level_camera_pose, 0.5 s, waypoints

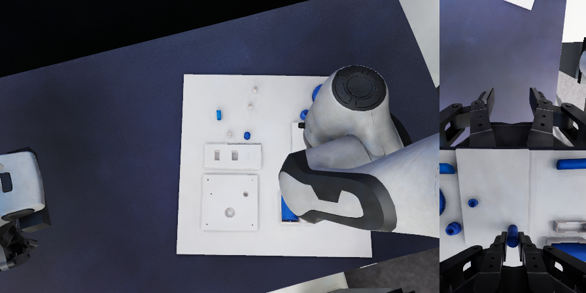R 180 912 253, 0 100 1, -2 1 -100, 15. L -273 686 85, 2 100 -3, 30 -3 -95, 44. Camera 990, 0 96 28, 100 0 0
R545728313500600501498501400015 L432671271502600497530497405044

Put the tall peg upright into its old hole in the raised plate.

R545728314500600501497501400000
